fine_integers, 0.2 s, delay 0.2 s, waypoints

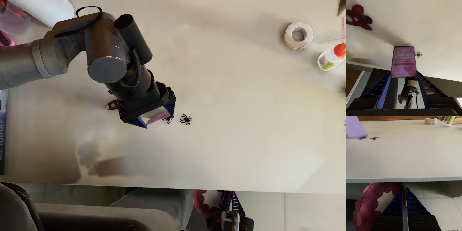R 26 -242 -48, 85 1 -53, 1 -100 0, 11. L 221 -58 87, -38 -16 -91, 40 -92 0, 70. Camera 176 -210 842, 7 15 -99, 1 -99 -15
2552,-24237,-4786,-27468,-66,-15154,1143,22111,-5773,8750,29276,6079,-6333,6973

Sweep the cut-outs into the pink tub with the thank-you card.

2529,-24217,-4773,-27434,-63,-15230,0,17802,-7723,8671,29510,5597,-6395,2965
